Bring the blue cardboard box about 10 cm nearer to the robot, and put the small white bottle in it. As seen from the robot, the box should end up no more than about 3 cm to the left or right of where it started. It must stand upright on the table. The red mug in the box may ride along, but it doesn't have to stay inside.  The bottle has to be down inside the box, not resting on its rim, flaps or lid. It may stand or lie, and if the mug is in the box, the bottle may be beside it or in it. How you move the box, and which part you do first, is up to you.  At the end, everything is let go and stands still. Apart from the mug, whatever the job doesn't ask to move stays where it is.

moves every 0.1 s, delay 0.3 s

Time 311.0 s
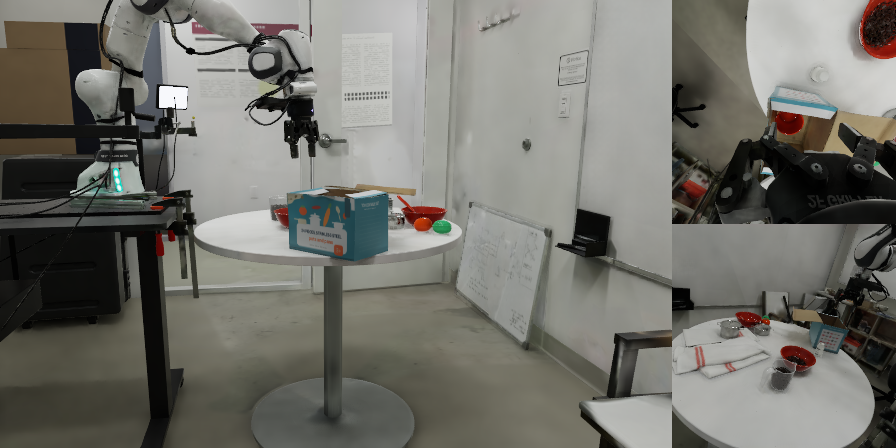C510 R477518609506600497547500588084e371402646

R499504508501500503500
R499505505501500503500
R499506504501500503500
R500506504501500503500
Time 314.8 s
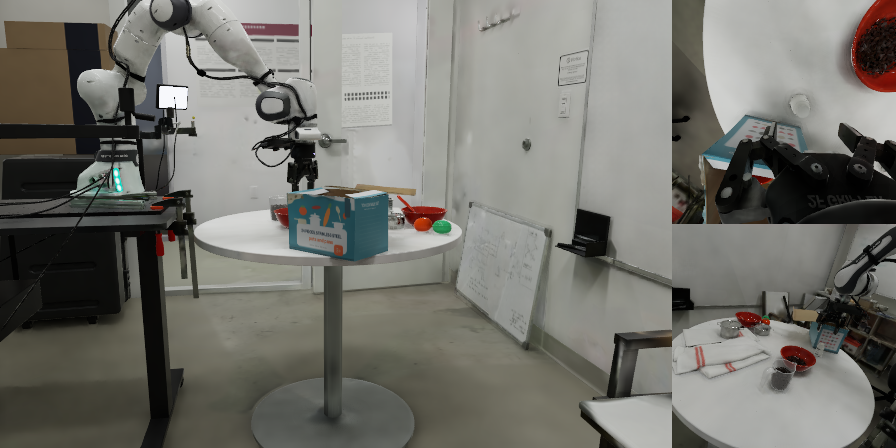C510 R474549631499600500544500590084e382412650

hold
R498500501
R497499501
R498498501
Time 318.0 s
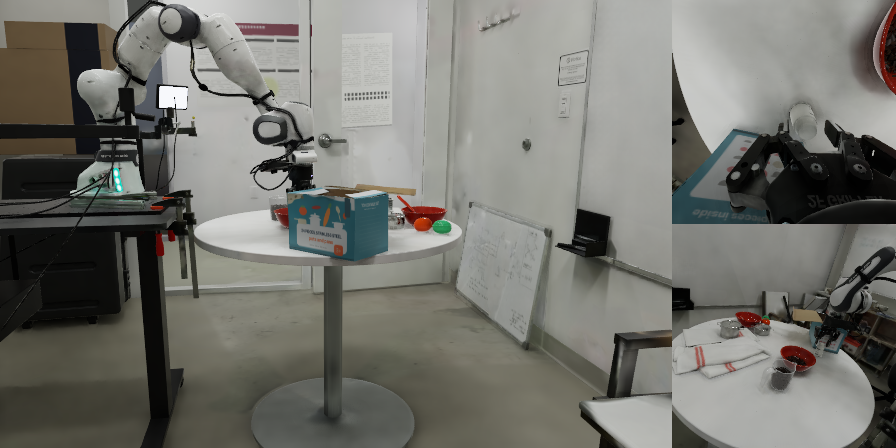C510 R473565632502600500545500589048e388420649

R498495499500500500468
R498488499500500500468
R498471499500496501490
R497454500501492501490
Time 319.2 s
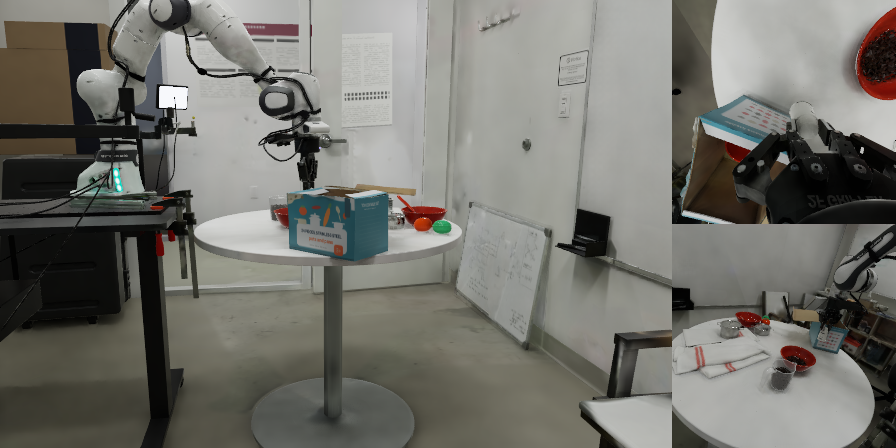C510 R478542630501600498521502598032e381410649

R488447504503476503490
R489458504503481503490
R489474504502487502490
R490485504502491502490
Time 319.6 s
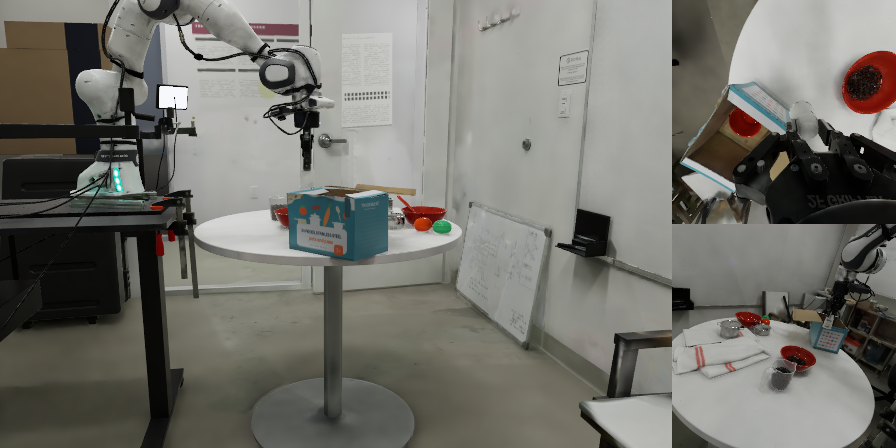C510 R477524630499600499495501600032e374403649

R490491504502494501490
R490492503502495501490
R491492503502496501490
R491492503502496501490
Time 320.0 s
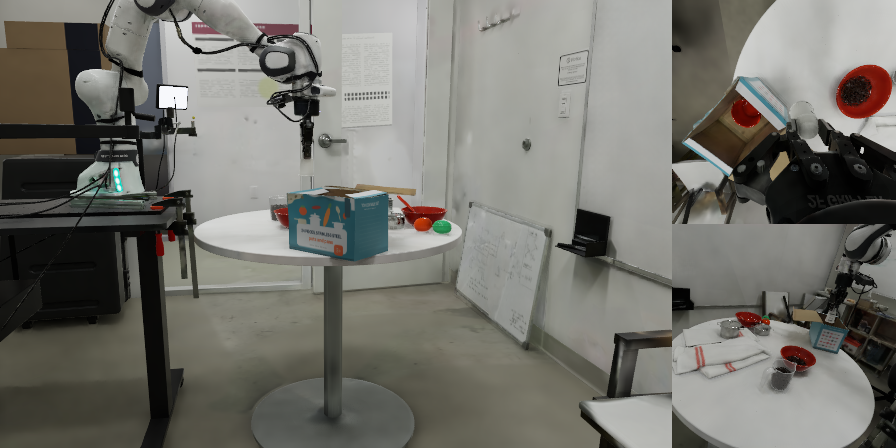C510 R477517631498600499485501599032e371401649

R491492503502497501490
R493494503
R494496503
R496499503
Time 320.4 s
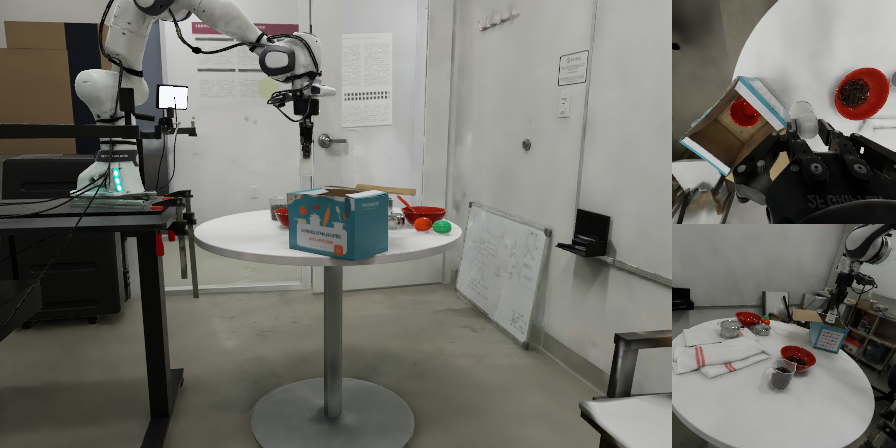C510 R476517631497600500482500598032e371401649

R497501502
R499501501
hold
R502501501
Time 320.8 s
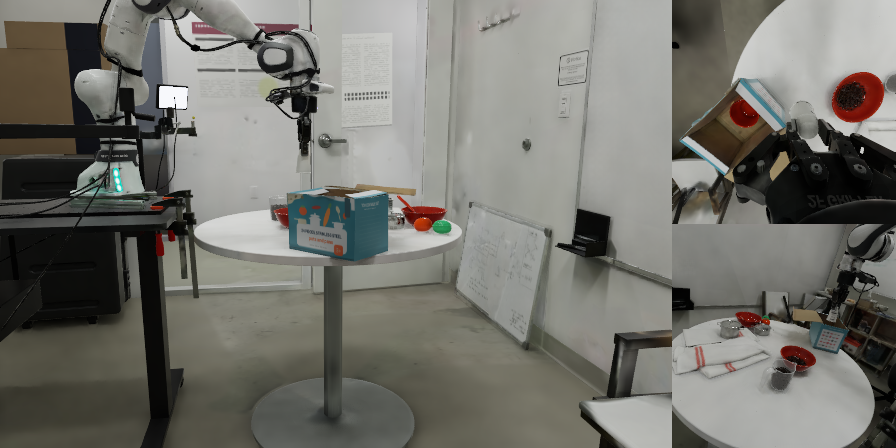C510 R474515631497600500481499598032e369399649

R502500501
R502500501
R502500501
R502500500
R502500500
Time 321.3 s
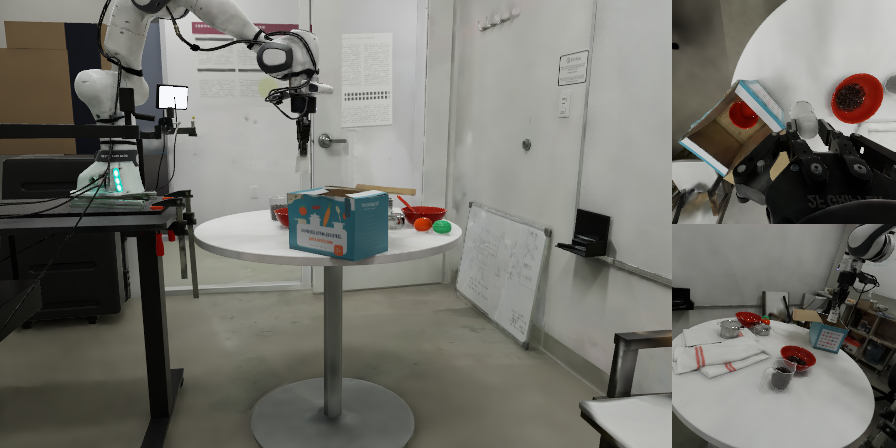C510 R474515631496600501481499598032e369399649

R502500499
R502500499
R506501493
R510501486
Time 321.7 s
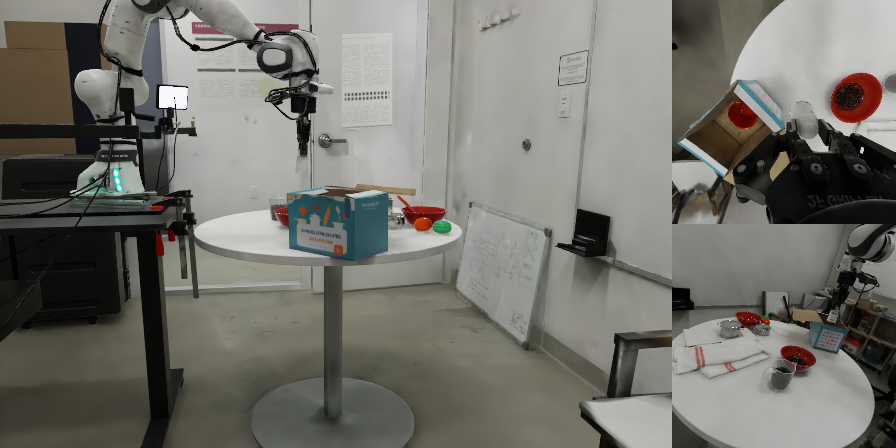C510 R474515631496600501481498598032e369399649

R517502473
R523504463500499500490
R526506460
R528509458
R530510458500499502490
R531510457
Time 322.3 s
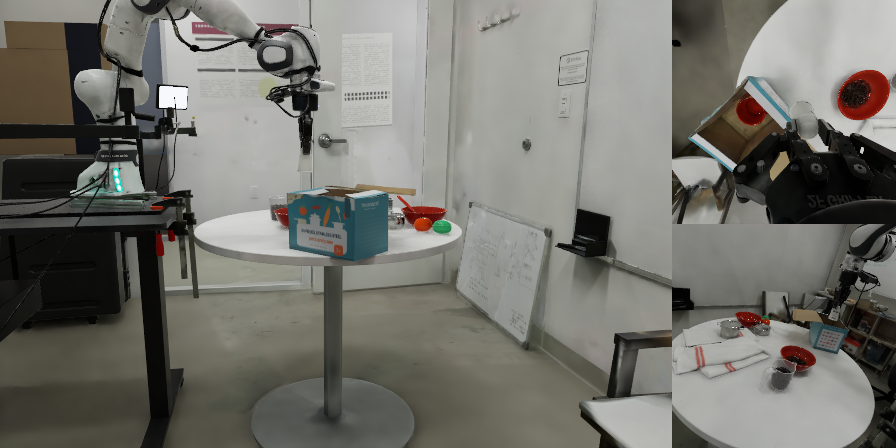C510 R477514625498600501481499598032e370401647

R531510456
R532510455500498502490
R531510455
R530519458
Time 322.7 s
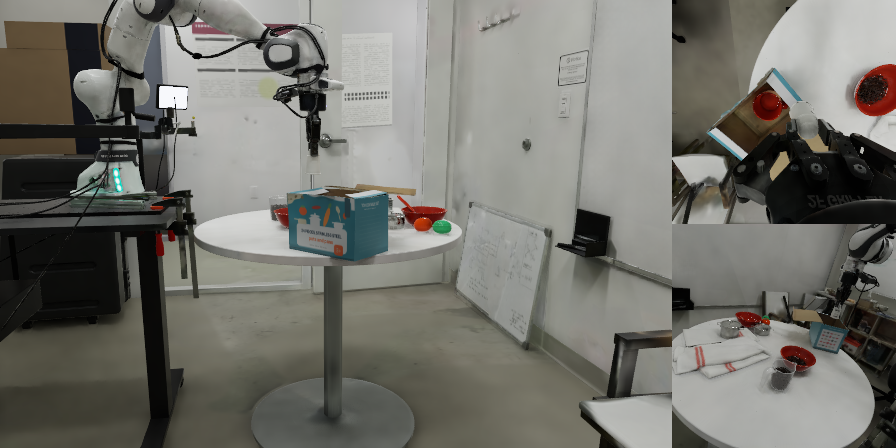C510 R484515613499600501480499598032e376407642

R529527461
R523541473
R517550483
R511545491
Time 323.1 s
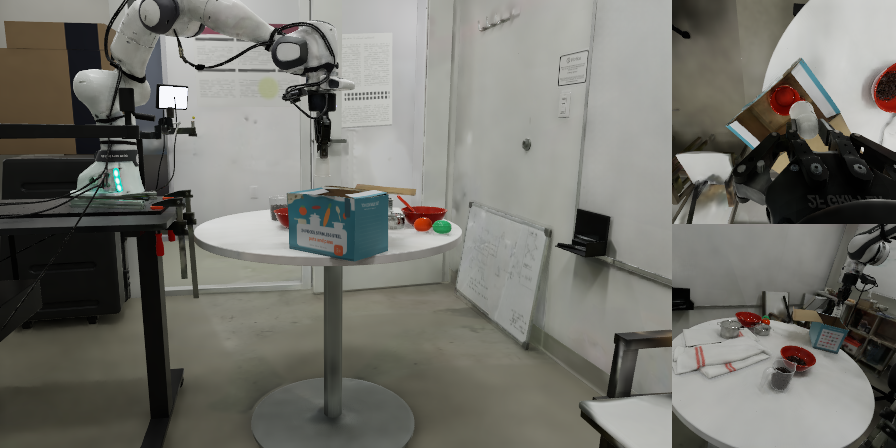C510 R491516600499600501479499598032e382416637

R509545494
R510546494
R509544494497499500490
R508548494497499500490
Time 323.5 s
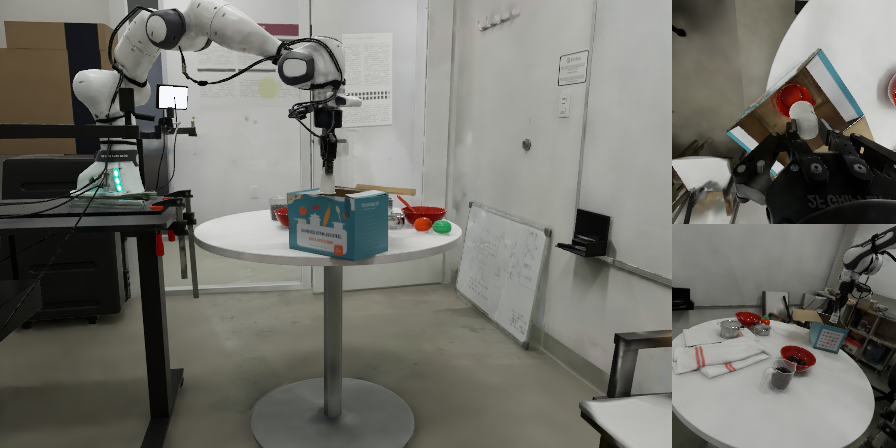C510 R494528596497600503479497598032e387427634

R507551494497499501490
R507548493496499501490
R507547493496499501490
R507547494496499501490
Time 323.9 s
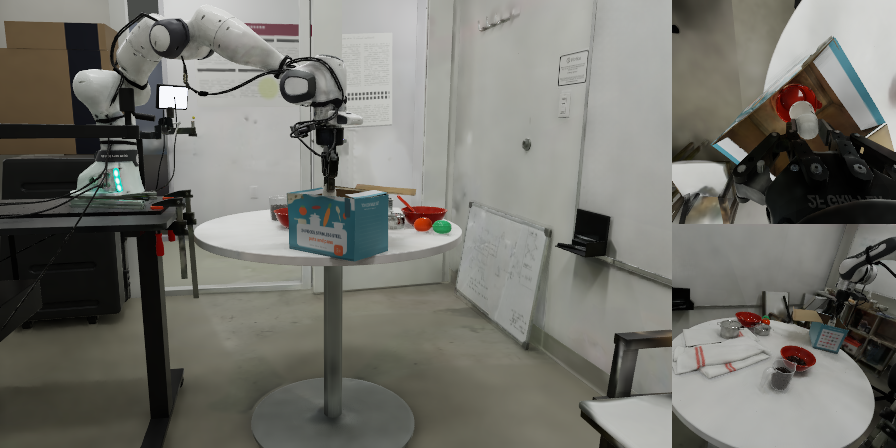C510 R494539596498600504479496598032e389433632

R505542494496499501490
R505539495495499500490
R504532495495499500490
R503527495495498501490
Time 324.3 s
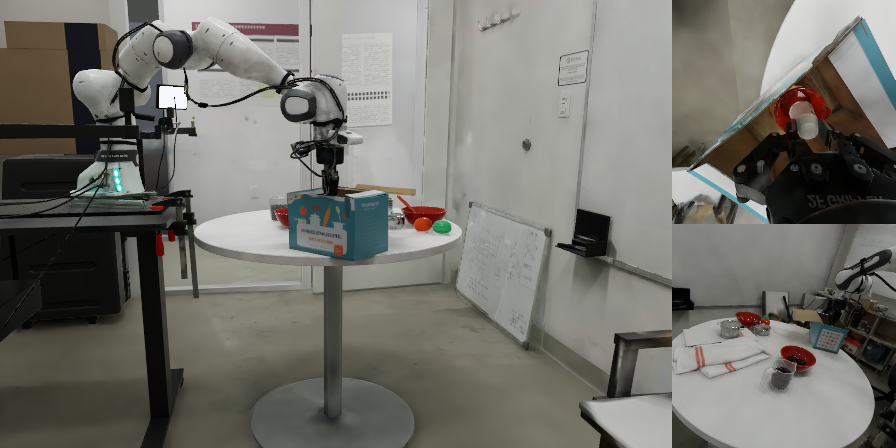C510 R494551596497600505480495598032e392440631

R502520495495498501490
R503516495495498501490
R503512495495499501490
R503510495495499501490
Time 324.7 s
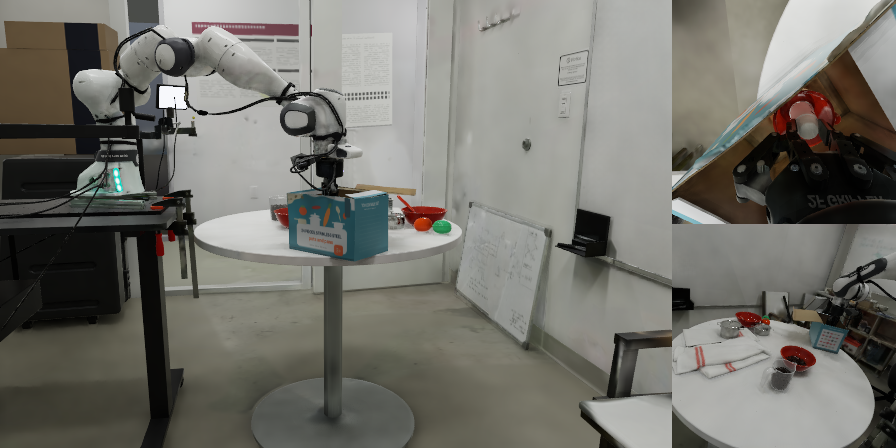C510 R494559596498600504480495598032e393444631

R503509495495499501514
R503509495496499501513
R502509495496499502513
R502509496496499502506
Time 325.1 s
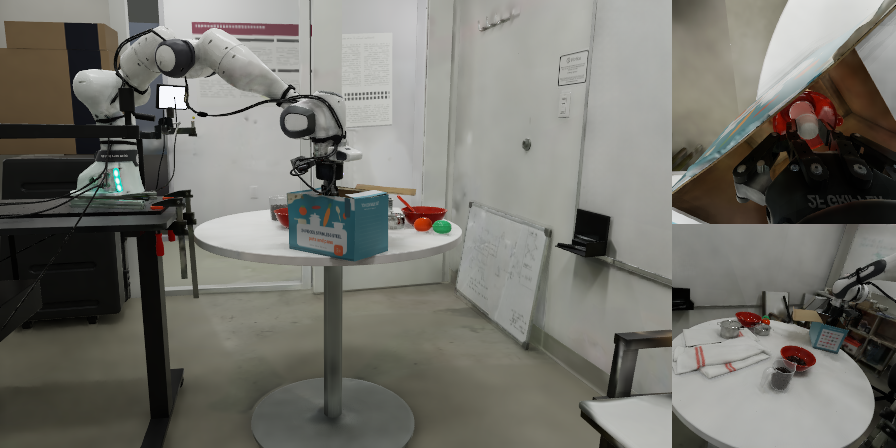C510 R494560596498600504480495598032e393446631

R502503498497499501500
R501496499
R500480499
R499467498
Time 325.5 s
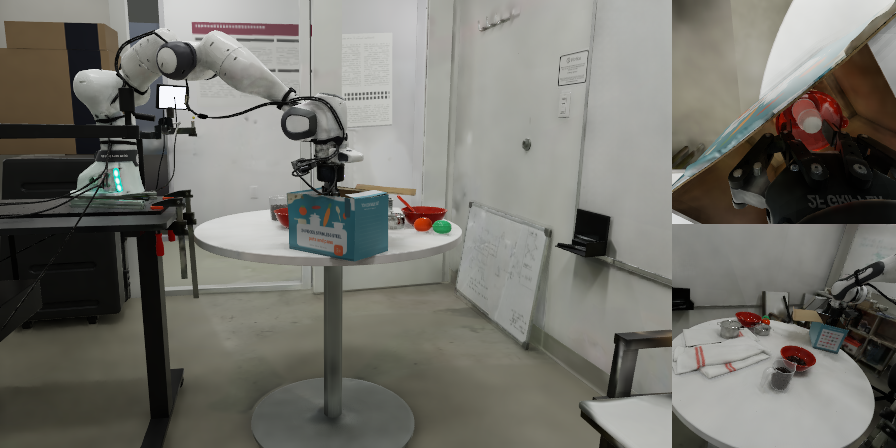C510 R495562595498600501478498597045e394447631

R496450499
R494437500
R490428502501502503500
R487426505502502503500
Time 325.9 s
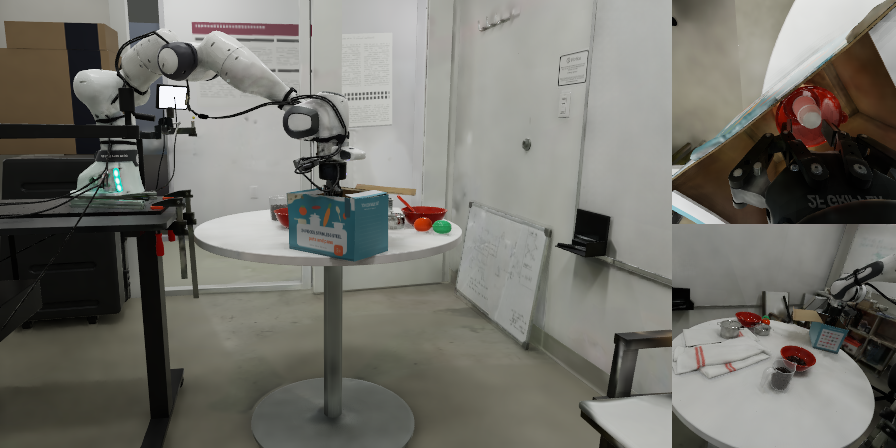C510 R497559595499600500477500597044e394446632

R485428507502502503540
R484432509502502503540
R484447511503502503538
R484460512503502503528
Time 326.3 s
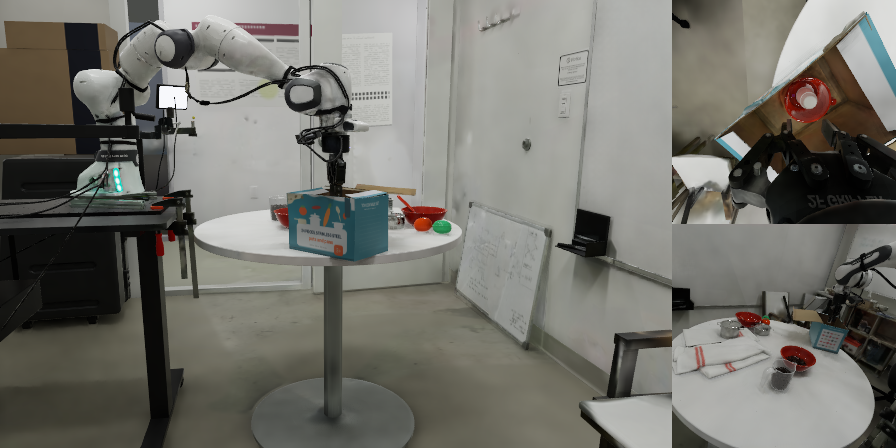C510 R499540592500600498477502597045e392438633

R484478512504502503519
R485489512504502503510
R486495512504502502500
R487497511504502502500
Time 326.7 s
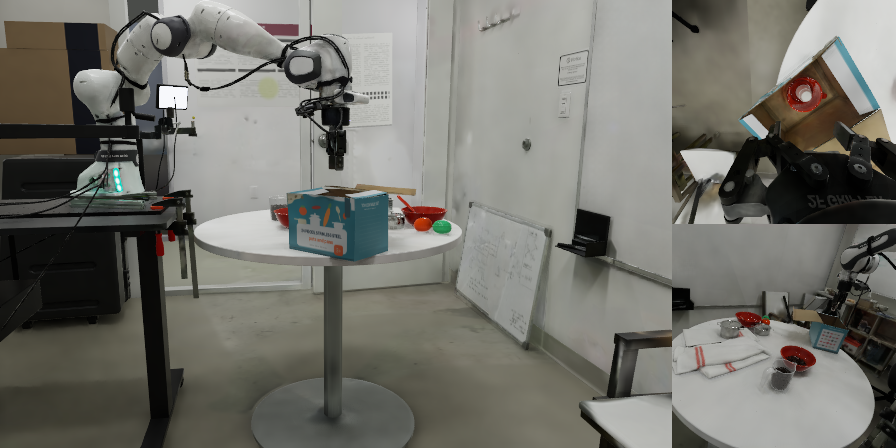C510 R499524592499600497477503597079e389431634

R487496511504502502500
R488495511503502502500
R489495510503501501500
R490496508503501501500
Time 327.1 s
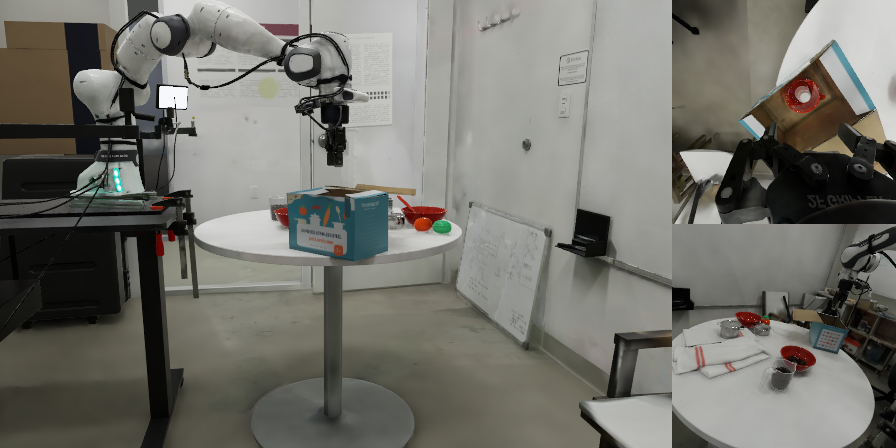C510 R498524592498600497477502597084e389430634

R493499505
R495501502
R499502500
R501502500
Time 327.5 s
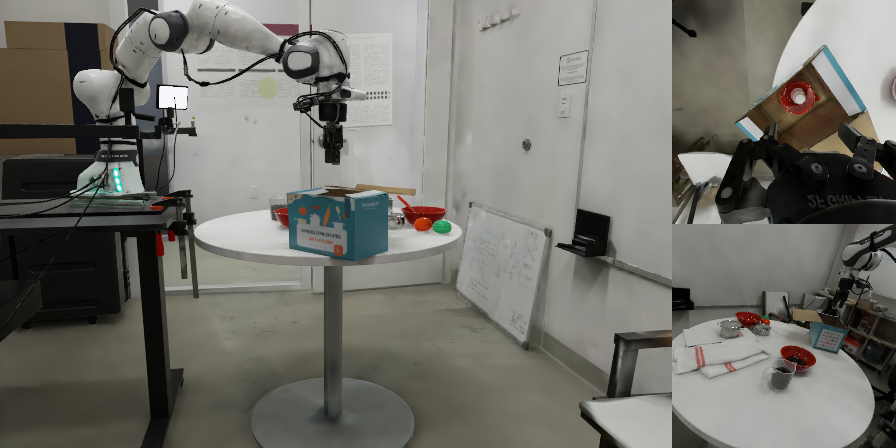C510 R496522595497600499478500598084e388427635

R503501500
R503501500
R503501499
R503501499
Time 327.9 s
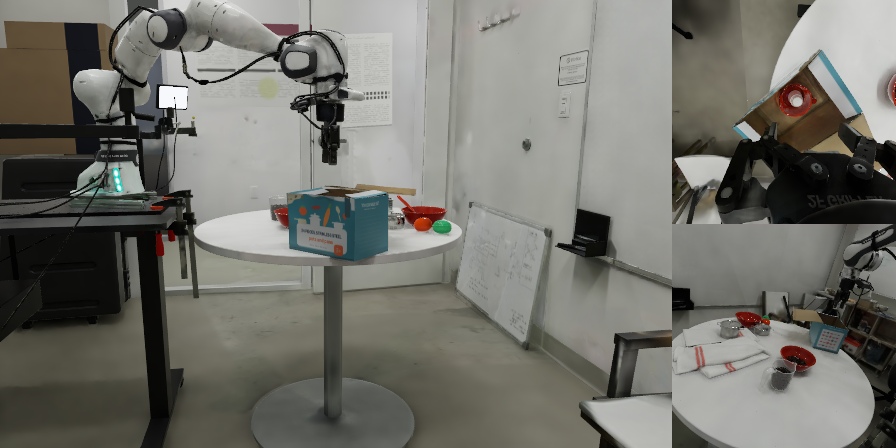C510 R494522595497600501479499598084e387426634

R503501499
R503501499
R503501499
R503501498
R503501499
R503501499
R503501498
R503501499
R503501499
R502501499
R502501499
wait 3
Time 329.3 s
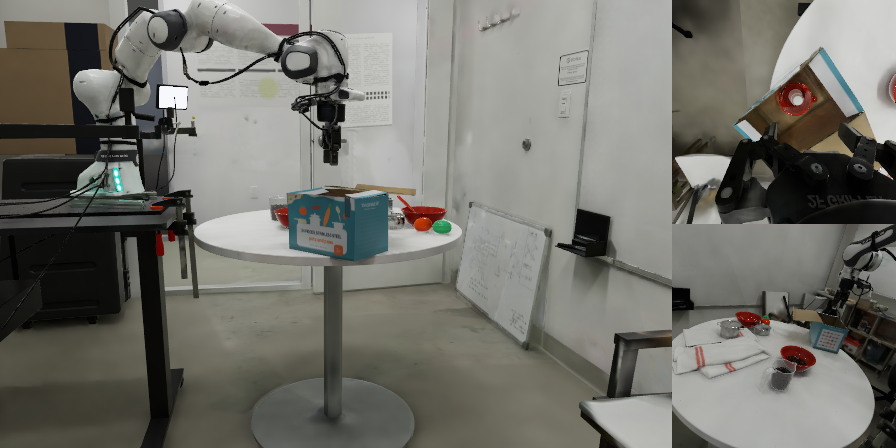C510 R495523595497600501479499598084e387427634

done
